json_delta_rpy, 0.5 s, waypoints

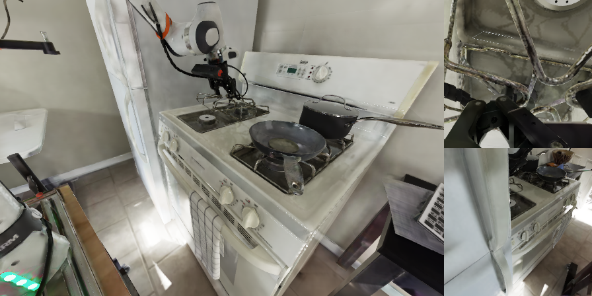R 751 83 80, 31 -1 -95, 1 100 -1, 72. Camera 139 -407 284, 66 53 -53, 65 -76 4

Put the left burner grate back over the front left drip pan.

{"arm": {"position": {"x": -80.9, "y": 11.4, "z": 6.1}, "rotation": {"roll": 0.7, "pitch": -0.8, "yaw": 9.1}, "grip": 0.37}}
